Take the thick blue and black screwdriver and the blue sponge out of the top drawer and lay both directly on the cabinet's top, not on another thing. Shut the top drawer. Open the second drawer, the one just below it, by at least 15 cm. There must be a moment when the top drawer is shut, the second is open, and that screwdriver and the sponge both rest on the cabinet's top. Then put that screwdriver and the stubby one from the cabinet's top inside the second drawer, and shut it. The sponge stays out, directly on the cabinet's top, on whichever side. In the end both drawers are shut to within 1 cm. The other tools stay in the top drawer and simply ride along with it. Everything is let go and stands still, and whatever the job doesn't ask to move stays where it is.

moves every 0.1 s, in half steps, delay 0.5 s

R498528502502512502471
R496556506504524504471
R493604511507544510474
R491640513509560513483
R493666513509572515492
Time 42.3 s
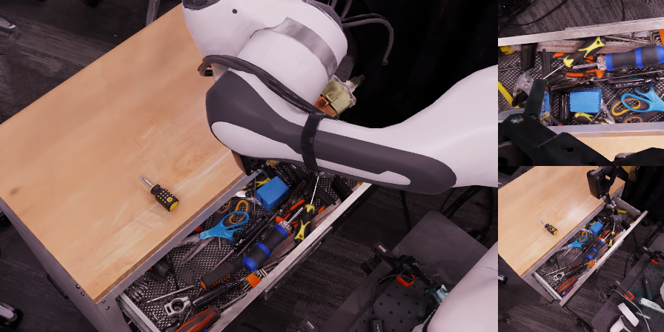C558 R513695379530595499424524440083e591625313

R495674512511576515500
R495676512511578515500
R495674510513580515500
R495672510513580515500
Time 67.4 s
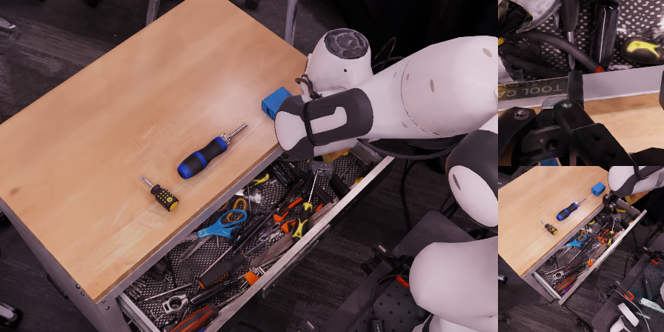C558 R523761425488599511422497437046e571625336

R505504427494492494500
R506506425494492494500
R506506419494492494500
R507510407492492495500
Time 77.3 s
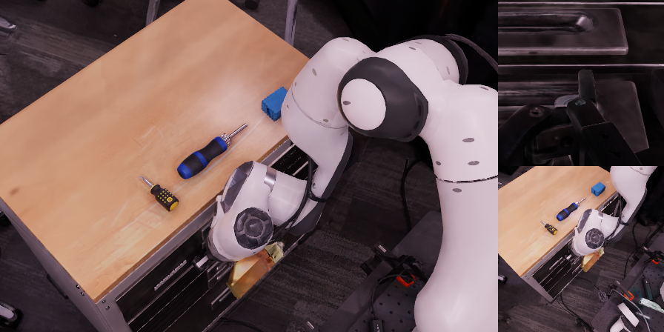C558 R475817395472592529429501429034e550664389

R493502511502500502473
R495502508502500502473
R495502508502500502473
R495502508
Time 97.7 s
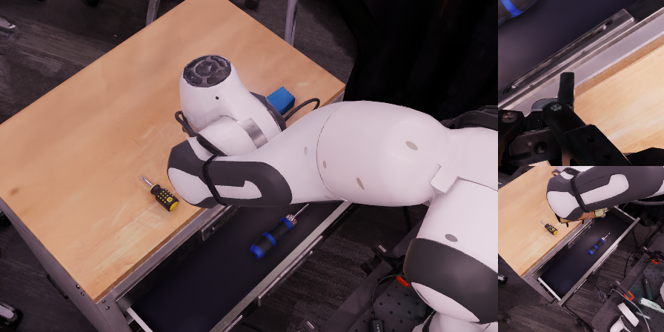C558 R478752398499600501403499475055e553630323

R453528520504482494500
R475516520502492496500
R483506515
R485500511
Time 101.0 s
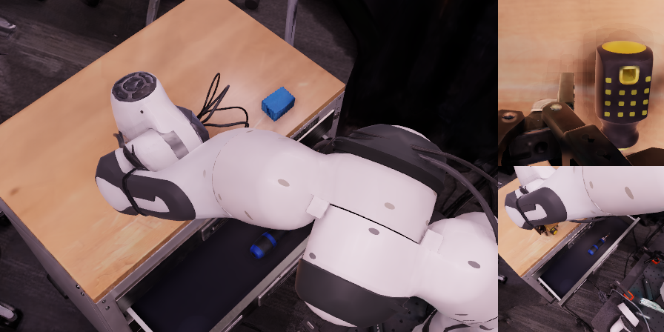C558 R455767401501600500430501429055e529646327

R500496494
R500494496
R500496496
R502496496
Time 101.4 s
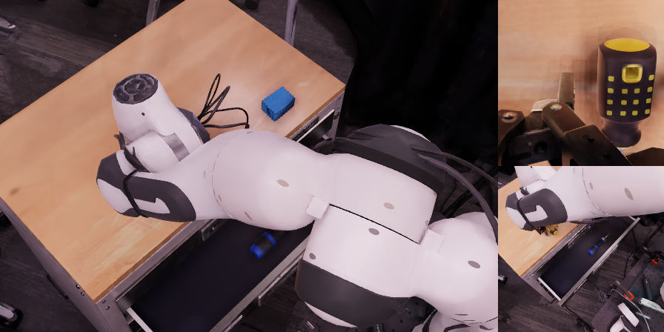C558 R455768401501600501430501429055e529646327

hold
hold
hold
hold
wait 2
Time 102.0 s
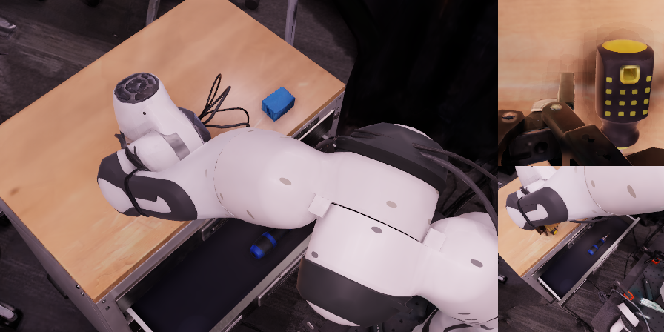C558 R455767401500600500430500429055e529645327

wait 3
R500500504500500500460
R500500504500500500460
R500500504500500500460
R500500504500500500460
R500500504500500500466
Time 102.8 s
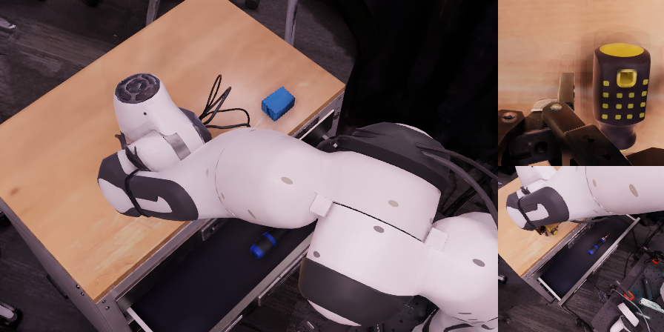C558 R455767400500600500430500429055e530645327

R500500504500500500471
R500470502500500500471
R500442502500500500471
R526414474
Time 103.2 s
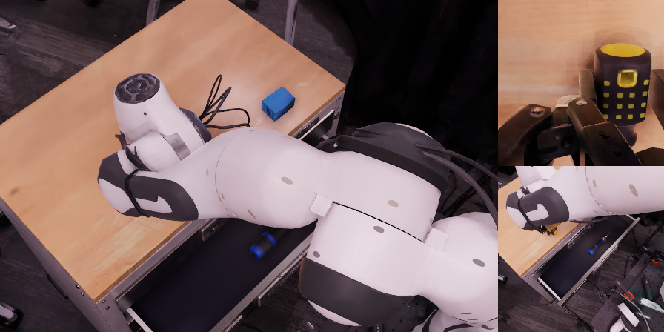C558 R455767400500600500430500429029e530645327

R554396444
R591420399
R618452367492504497490
R626482360492504499490e713408590
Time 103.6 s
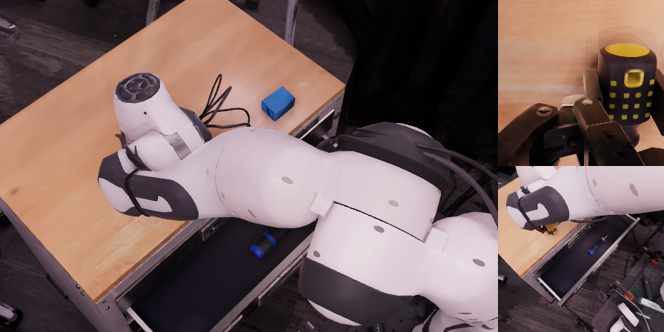C558 R455766401499600500430500429029e532643326

R601508380490502503490e685434613
R590516387488502505490
R566510411489502509490
R555548424491504509490e591496596
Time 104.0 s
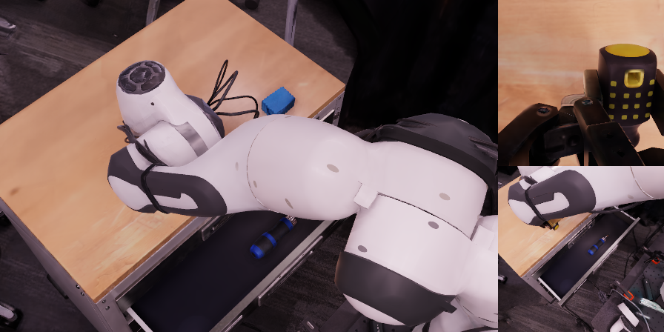C558 R463753395501600504430504428029e545635327

R549588432493504509490e514502529
R532596449496504504490
R522596474
R509572507512504497490
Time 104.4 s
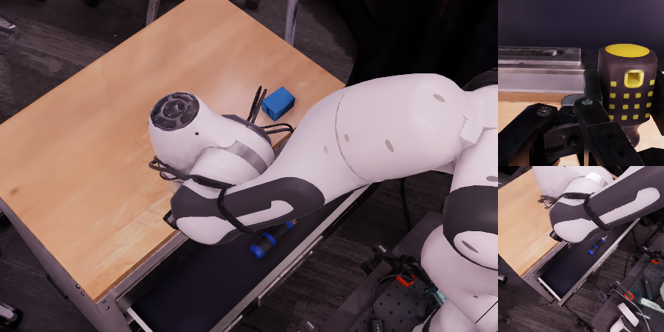C558 R478755380504600503431504428029e565627336

R503596536522502494490
R507588540523500490490
R515626535519500489490
R510654531513500489490
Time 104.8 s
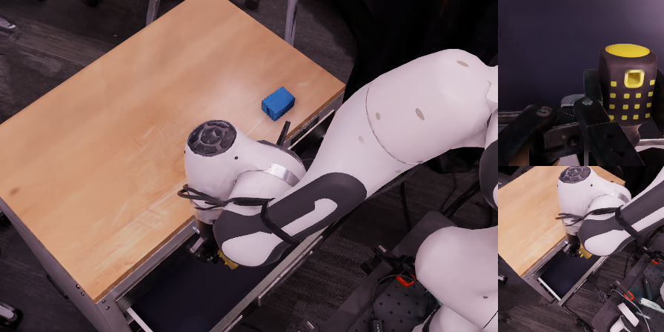C558 R484767367497599490430491429029e569627340

R504670528509500491490
R500680526509498491490
R494668523507498491490
R489652515506498494490e368628480
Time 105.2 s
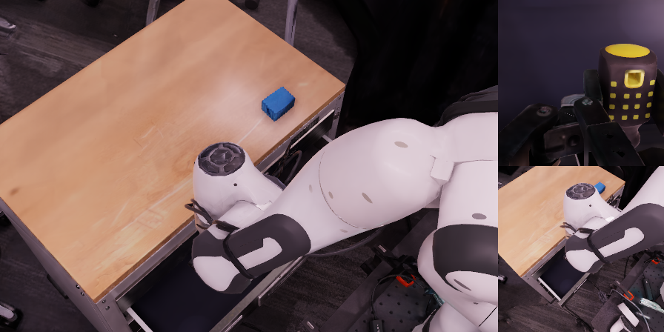C558 R484777368496600495429494430029e553631326

R483622511e396612476
R479598512
R477578508
R478564506
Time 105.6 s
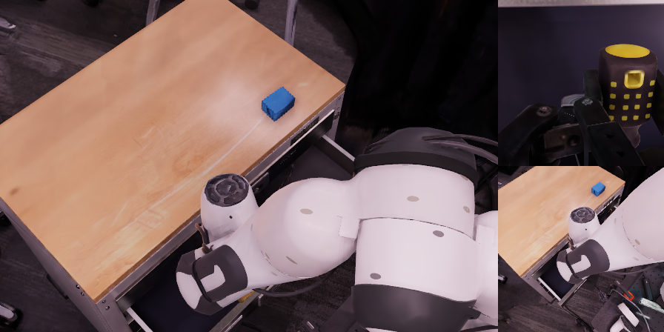C558 R487799370498600499429498430029e534642320

R480544505e466552480
R482530505e477538482
R482520503
R484514499
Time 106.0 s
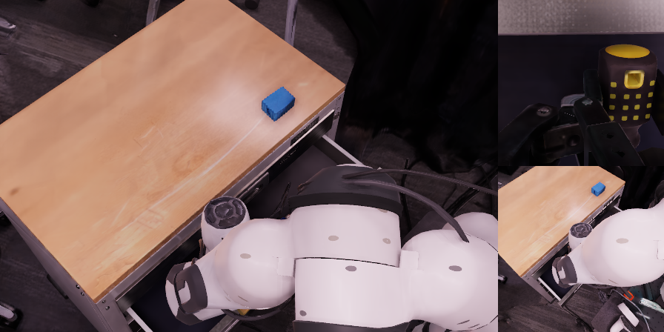C558 R487813370501600500429501429029e522654318

R484510497
R486510497
R490508497
R494508498
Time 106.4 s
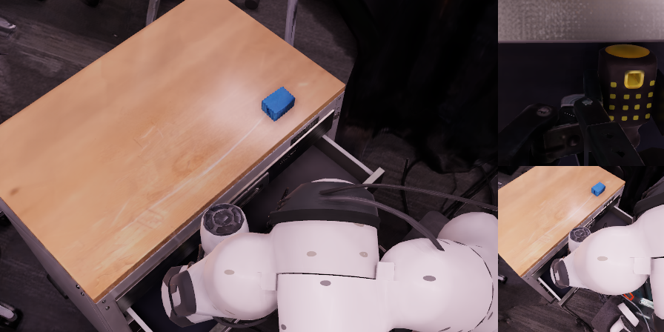C558 R487818371500600501429501429029e518659317

R498506498
hold
hold
hold
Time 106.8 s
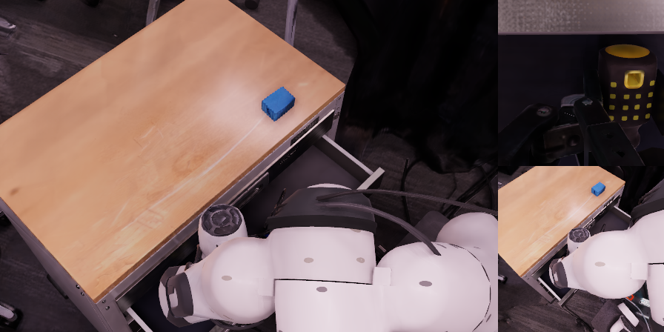C558 R485818371500600501429500429029e517661316

hold
hold
hold
hold
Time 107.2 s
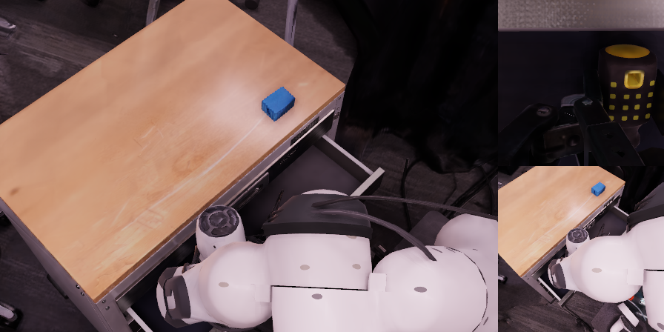C558 R484820371500600500430500429029e517662315

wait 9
R502496498498500500518
R502498498498500500518
R502498500498500500518
R504498502500500500512e501506480
R504470502e516486471
R504442502
R504400500
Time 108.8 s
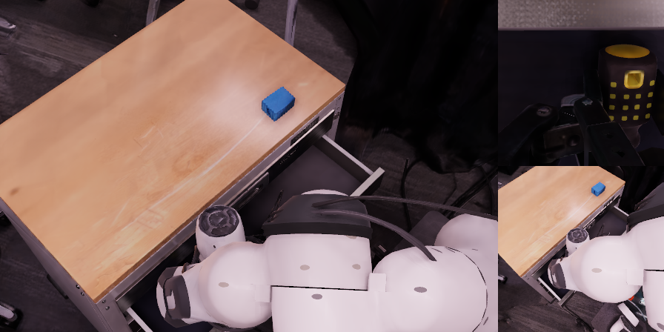C558 R484819371500600500430500429034e517662315

R508368493
R536378493
R564402491
R586430492e581420512
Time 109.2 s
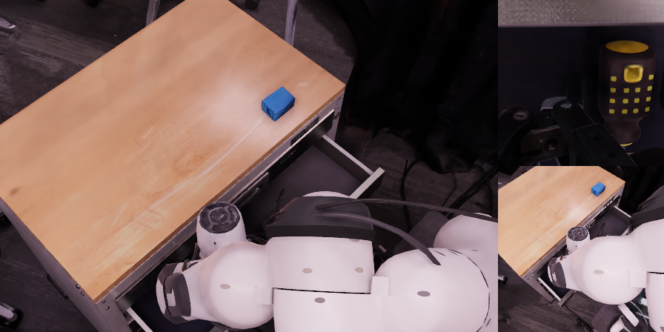C558 R484816372500600500429500429046e519659313

R600460499e563440517
R601478505
R601490511
R573492515504496498500
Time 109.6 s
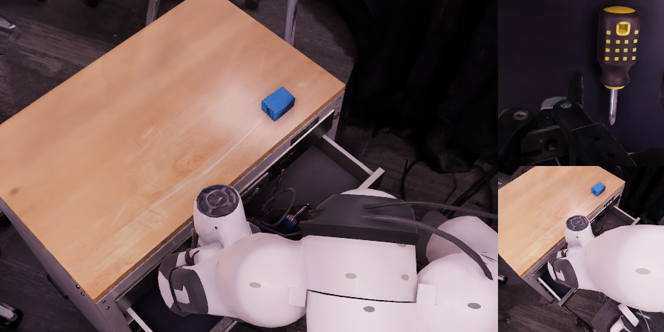C558 R486800373499600501430500429046e528650310

R570492519506498500500
R570492523506498502500
R582492526508496503500
R566492523508498503500
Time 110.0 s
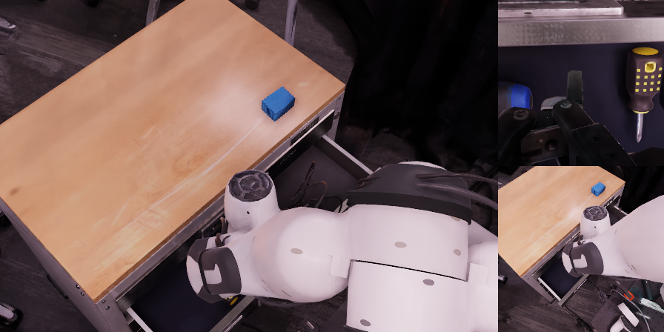C558 R501796372500600497428498430046e537641313

R568496525506498504500e518484523
R570498527506498504500e512490523
R581502532508498501500
R564502531508498501500
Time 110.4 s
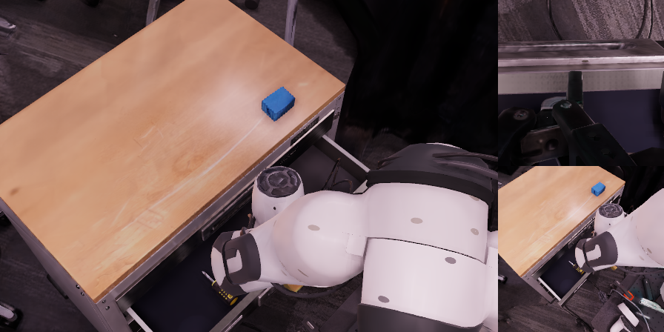C558 R513795373502600497429499430046e540638316

R542530529508498499500
R520556525508498501500
R512574525510496497500
R510586531512496493500
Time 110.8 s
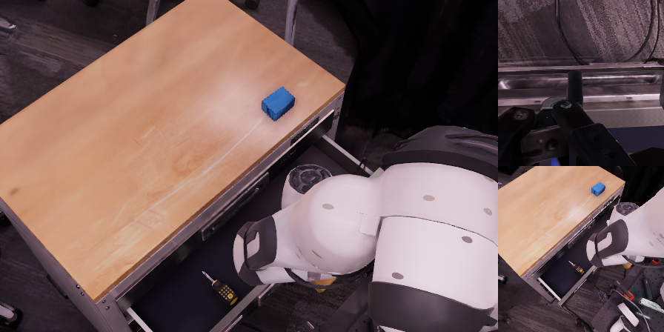C558 R525796374500600496428498430046e543636320

R506592532511494491500
R497586538512494493500
R489578547512494493500e401608465
R480556554510496495500e424588474
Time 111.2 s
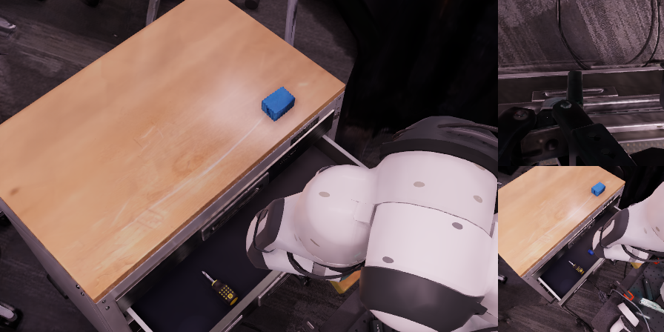C558 R530800373496600496428494431046e539638322

R472538558510496497500
R465524563512498499500
R459516567514498503500
R448512578517500509500
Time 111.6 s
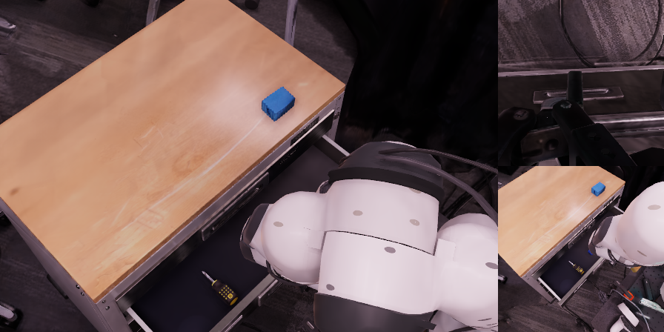C558 R530809375496600499428496430046e528647320

R440512587521500512500
R448514582519500511500e461556487
R437514593521498512500e457564483
R429512600523498512500
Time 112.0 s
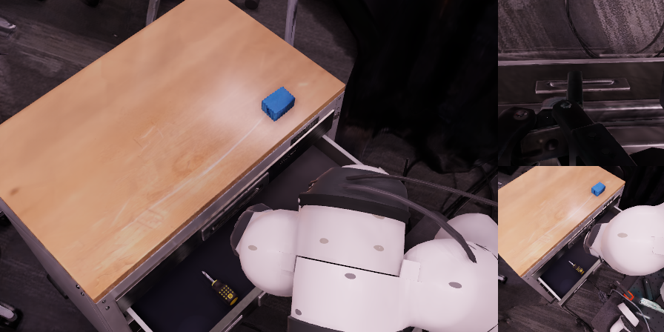C558 R525812380495600502429497430046e523653318

R439512591523498510500
R435512595525498510500
R431512597525498512500
R442512587523498508500
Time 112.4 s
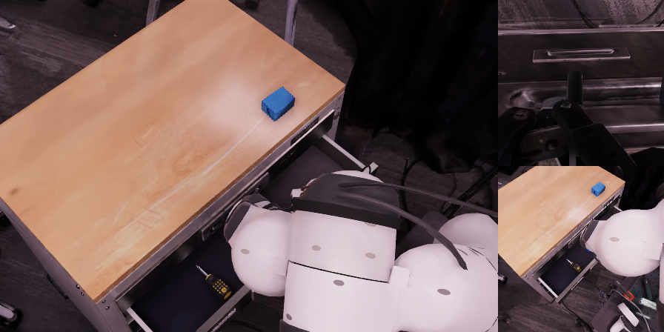C558 R519812387488599507429496430046e520656317

R442510587521498507500e462576475
R444510584519500507500e464576477
R446508580518500505500
R450508578516500503500
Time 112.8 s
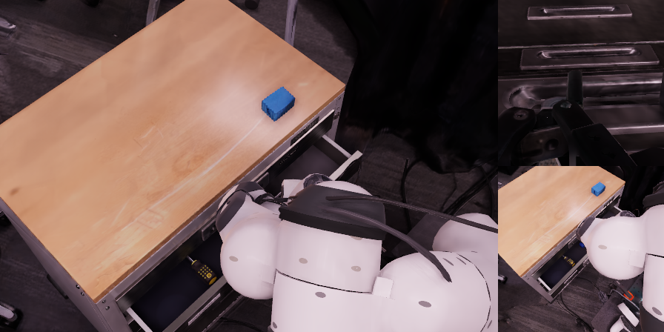C558 R510812395480597515429496430046e517661316

R451508574514500503500
R453508572512500503500
R464508559510500501500
R466510557508502501500
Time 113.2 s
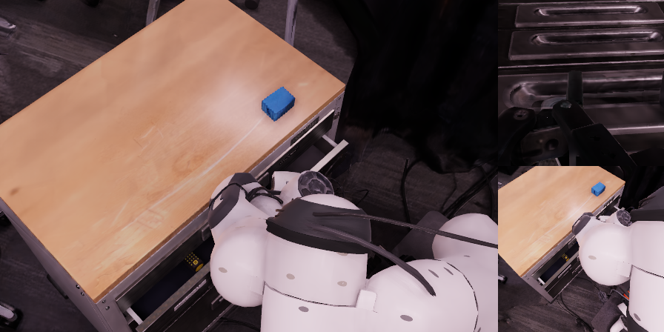C558 R503812403475595520429496430046e514666315

R470510554508502499500
R472510552508502499500e480550497
R475510548508502499500e482546495
R477510546506502500500
